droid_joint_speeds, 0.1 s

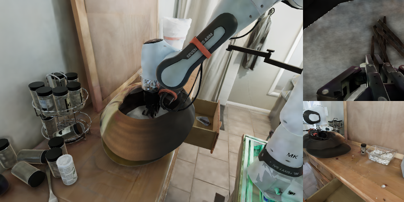R joints -29 10 35 -134 -8 138 13, 492 57 311, -7 0 -100, 0 100 0, 8. Camera 240 594 789, 37 -76 -53, -88 -48 6

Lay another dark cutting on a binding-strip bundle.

[-0.01, -0.06, 0.03, 0.06, 0.08, -0.15, -0.05, 1.00]
